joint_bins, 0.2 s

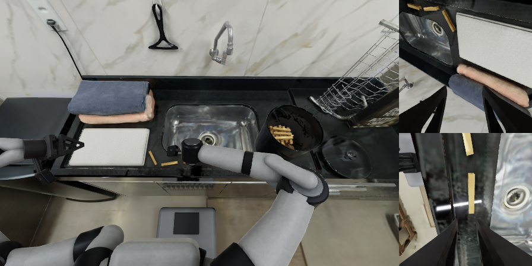R joints -82 46 -78 -127 25 70 -53, 387 -77 74, 0 0 -100, 100 -3 0, 26. L joints 52 97 93 -94 50 -86 -99, 377 341 235, 43 -46 -78, 0 86 -51, 49. Torso joints 589. Base. Camera 150 -96 749, 48 0 -87, 0 -100 0

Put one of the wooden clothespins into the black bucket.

128 128 128 128 128 128 128 75 128 128 128 128 128 128 128 140 128 135 133 128
